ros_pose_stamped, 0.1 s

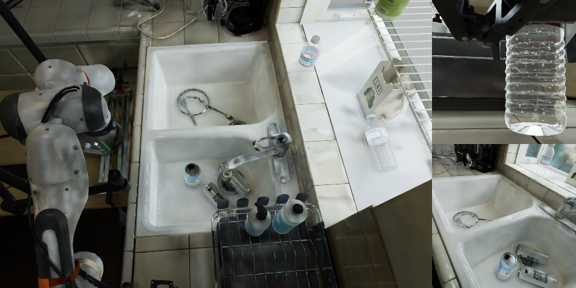R 334 -681 81, 97 -12 -23, -12 -99 0, 75. Camera 418 -627 931, 4 45 -89, 100 -9 0
pose: {position: {x: 0.3336, y: -0.6813, z: 0.0807}, orientation: {x: 0.783, y: -0.048, z: 0.619, w: 0.038}}
gripper: {position: 0.0746}

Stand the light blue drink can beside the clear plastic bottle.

pose: {position: {x: 0.3184, y: -0.6790, z: 0.0997}, orientation: {x: 0.783, y: -0.048, z: 0.619, w: 0.038}}
gripper: {position: 0.0874}
